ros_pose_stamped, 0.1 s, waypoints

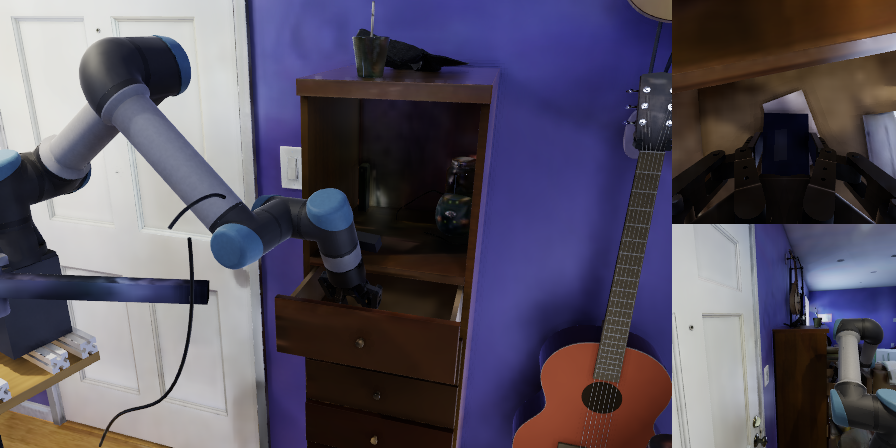R 708 328 -69, -3 41 -91, 100 5 0, 49. Camera 1214 -542 493, -51 79 -35, 84 54 0
pose: {position: {x: 0.7078, y: 0.3283, z: -0.0689}, orientation: {x: -0.673, y: -0.710, z: -0.141, w: 0.152}}
gripper: {position: 0.0485}

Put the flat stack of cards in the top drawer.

pose: {position: {x: 0.7088, y: 0.3298, z: -0.0767}, orientation: {x: -0.674, y: -0.709, z: -0.142, w: 0.151}}
gripper: {position: 0.0083}
